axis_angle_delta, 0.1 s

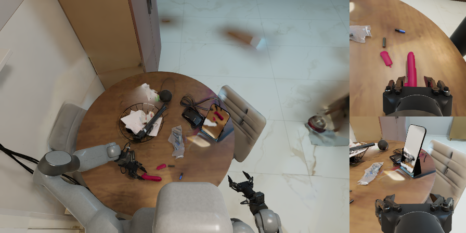R 298 -330 179, 80 21 -56, 25 -97 0, 89. L 316 206 58, -26 -57 -78, -97 17 19, 51. Camera 19 -13 1325, 50 2 -87, 0 -100 -2

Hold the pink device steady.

left position: 0.1 -0.2 -1.0; rotation: -0.78 -0.06 0.62 0.6; gripper: 5.1
